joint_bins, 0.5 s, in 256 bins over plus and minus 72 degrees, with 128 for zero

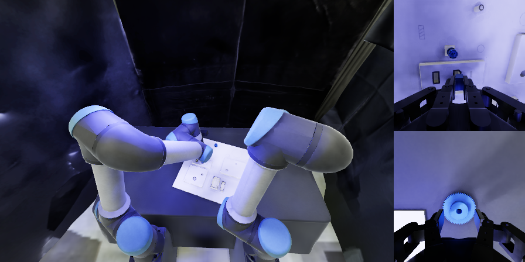R joints -210 -74 120 -137 -90 -11, 491 -382 51, 1 0 -100, -33 -94 0, 47. L joints -217 -72 119 -135 -108 -18, 426 5 51, -21 -22 -95, -28 -92 27, 12. Camera -120 5 932, 65 3 -76, 2 -100 -2

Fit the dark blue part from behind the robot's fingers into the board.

128 131 129 124 128 128 142 129 129 127 128 128 129 1
